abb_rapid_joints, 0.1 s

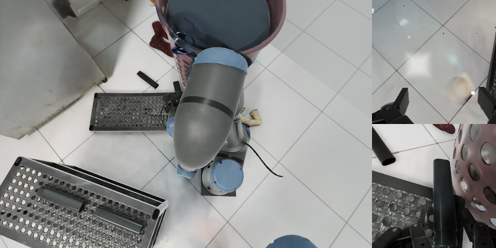R joints -107 -109 -160 17 46 44, 199 -626 88, 2 -72 -69, -93 -26 25, 48. L joints -46 -53 -110 -84 71 39, 373 297 488, 48 1 -88, 0 -100 -1, 88. Camera 149 -203 999, 1 -30 -95, -100 -3 0
T_ROB_R: MoveAbsJ [-106.6,-108.8,-159.7,16.6,46.4,44.1], vmax, fine, tool0;
T_ROB_R: g_MoveTo 47.5;
T_ROB_L: MoveAbsJ [-46.0,-53.4,-110.2,-84.5,71.1,39.5], vmax, fine, tool0;
T_ROB_L: g_MoveTo 87.6;

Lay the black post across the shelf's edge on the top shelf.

T_ROB_R: MoveAbsJ [-108.9,-113.9,-158.3,22.3,47.2,41.2], vmax, fine, tool0;
T_ROB_R: g_MoveTo 47.9;
